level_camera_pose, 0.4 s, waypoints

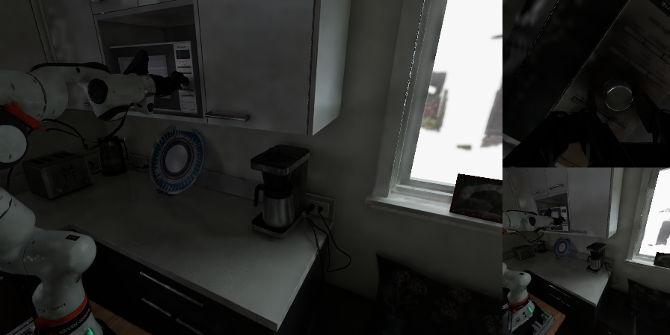R -263 64 1064, 48 0 88, 74 -54 -41, 44. Camera 710, -1 36 93, 100 2 0
R434516516548500588574446459044

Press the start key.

R431516511548499588565433464044
